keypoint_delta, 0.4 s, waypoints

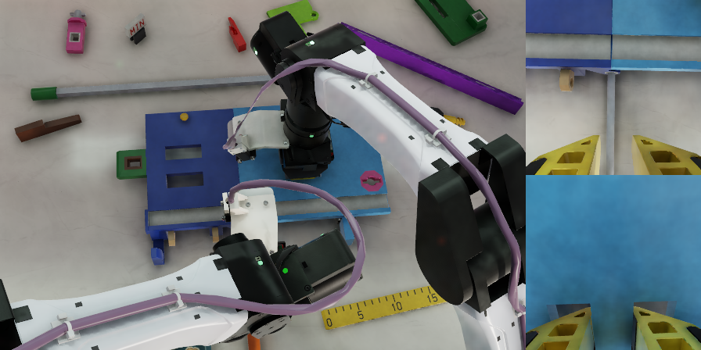R 82 819 390, -1 100 0, -10 0 100, 21. L 16 790 235, -5 86 50, 99 -1 12, 20. Camera 859, 4 91 41, 100 -4 0

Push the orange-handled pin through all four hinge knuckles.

R497500495494500521498500479 L494527514509508484499507486
